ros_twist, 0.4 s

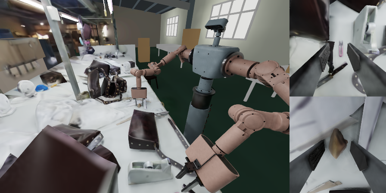R 547 -215 16, 0 -1 -100, -95 31 0, 57. L 571 570 152, 55 -4 -83, -8 -100 0, 38. Camera 769 747 652, -24 -84 -48, -96 28 -1

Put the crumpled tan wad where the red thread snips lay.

right_twist: {linear: {x: 0.001, y: 0.000, z: -0.006}, angular: {x: 0.00, y: 0.00, z: 0.00}}
right_gripper: {position: 0.056}
left_twist: {linear: {x: 0.000, y: 0.000, z: 0.000}, angular: {x: 0.00, y: 0.00, z: 0.00}}
left_gripper: {position: 0.039}
